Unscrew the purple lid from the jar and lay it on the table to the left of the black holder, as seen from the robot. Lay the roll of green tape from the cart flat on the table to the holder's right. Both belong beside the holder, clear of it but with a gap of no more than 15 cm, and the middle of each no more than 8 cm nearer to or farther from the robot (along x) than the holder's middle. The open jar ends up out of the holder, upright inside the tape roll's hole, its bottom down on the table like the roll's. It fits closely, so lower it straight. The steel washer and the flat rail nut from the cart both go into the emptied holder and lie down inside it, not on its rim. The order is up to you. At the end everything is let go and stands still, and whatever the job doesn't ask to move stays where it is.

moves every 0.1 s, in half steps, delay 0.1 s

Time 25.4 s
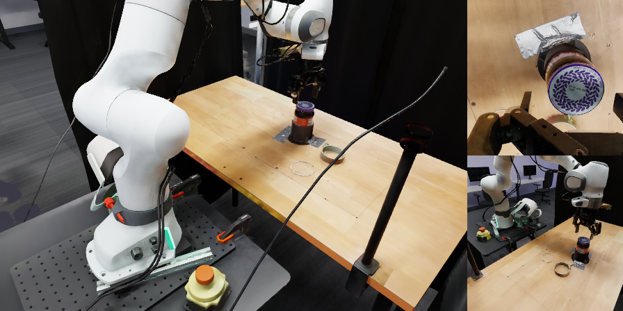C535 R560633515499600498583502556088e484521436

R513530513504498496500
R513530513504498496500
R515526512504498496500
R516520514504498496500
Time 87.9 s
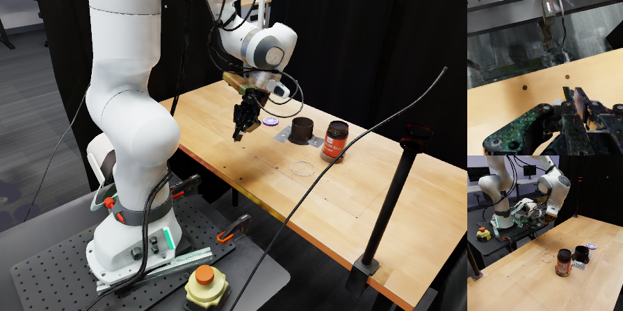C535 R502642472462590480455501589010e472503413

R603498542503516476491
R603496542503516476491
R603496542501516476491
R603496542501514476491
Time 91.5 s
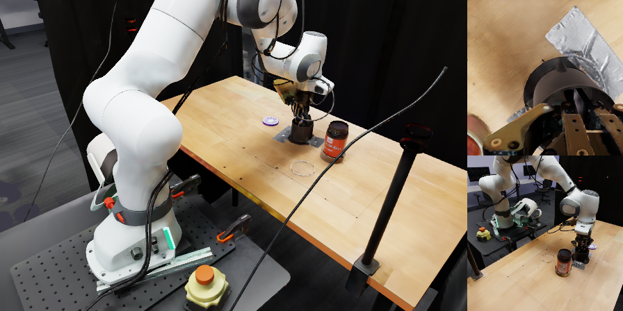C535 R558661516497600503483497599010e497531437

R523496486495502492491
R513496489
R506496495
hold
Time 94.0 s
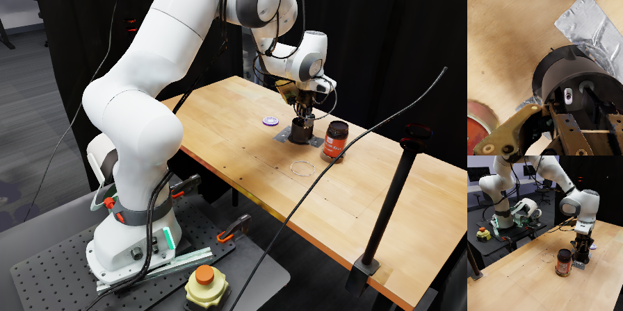C535 R561660514501600500484500599029e497531437

R498452498
R498430498
R496416498
R492412499
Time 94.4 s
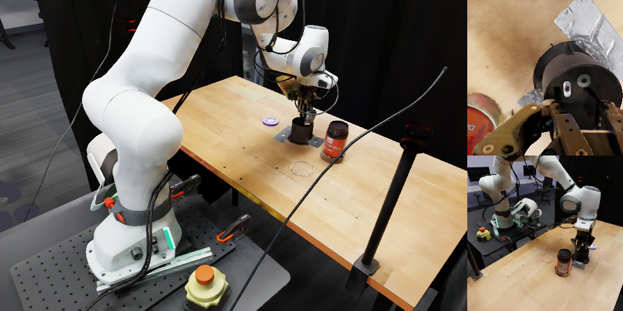C535 R562655514502600500484500599029e495529435

R490416497
R490420499
R488422499
R488446501
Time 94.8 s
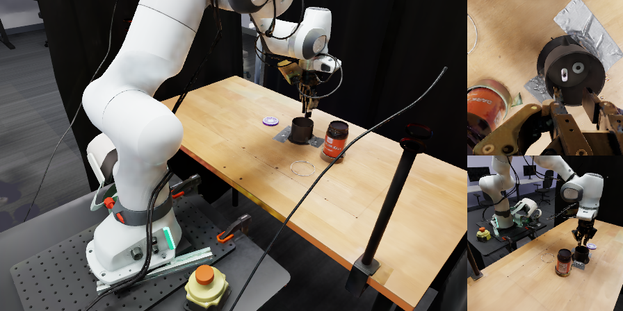C535 R563642514502600499484501599029e492523432

R486470503
R486490505503498506500
R487502507503498506500
R489504507503498506500
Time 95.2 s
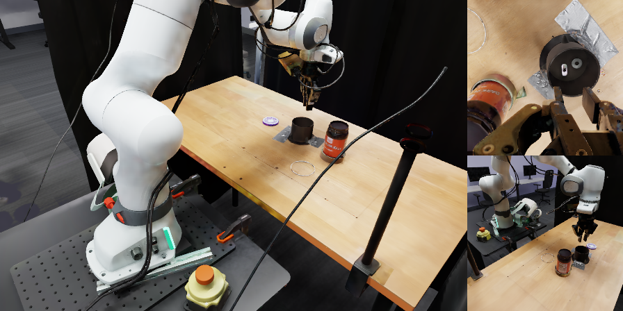C535 R563636513503600499484501599029e490521431

R489502509503498506500
R493502509
R497502506
hold
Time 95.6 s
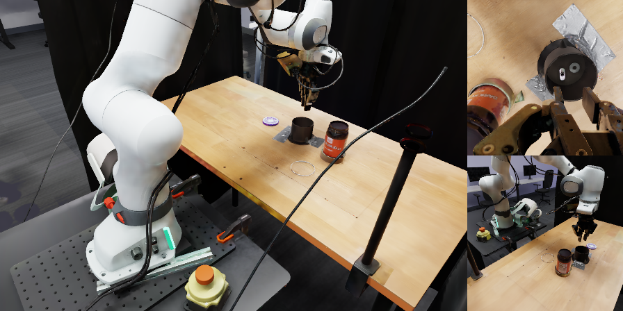C535 R561637513501600500484500599029e490521430

hold
R502500504
R502500504
R502500504
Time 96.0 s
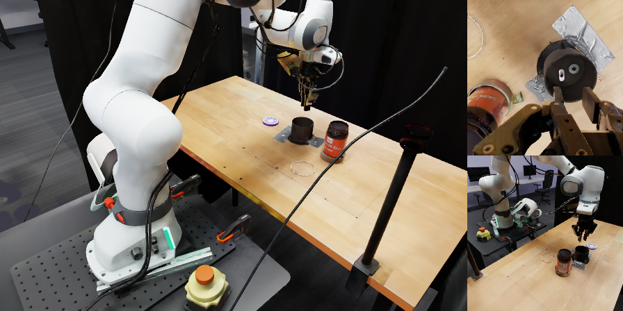C535 R561636514500600500483500599029e491521430

R502500504
R504502504
R502502504
R502502502
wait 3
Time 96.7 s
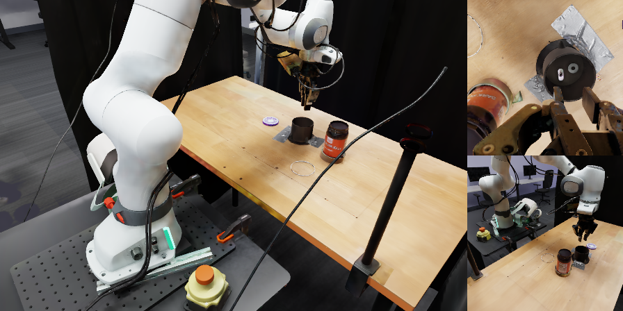C535 R561636514500600500483500599029e491521430

hold
hold
hold
hold
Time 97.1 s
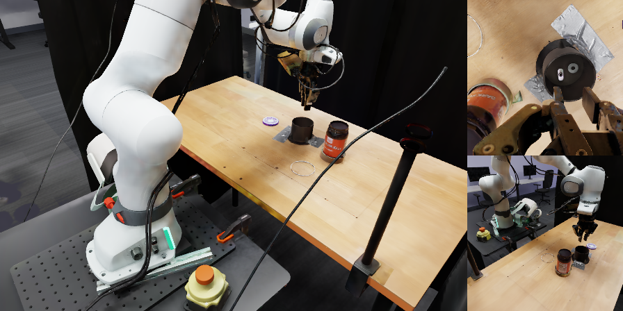C535 R561637514500600500483500599029e491521431

hold
hold
hold
hold
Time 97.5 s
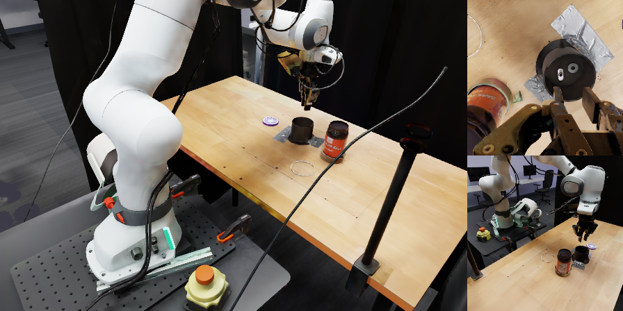C535 R561637514500600500483500599029e491521431

hold
hold
hold
hold
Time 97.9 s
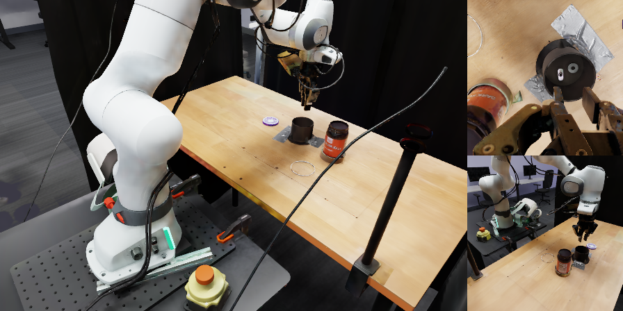C535 R561637514500600500483500599029e491521431

done
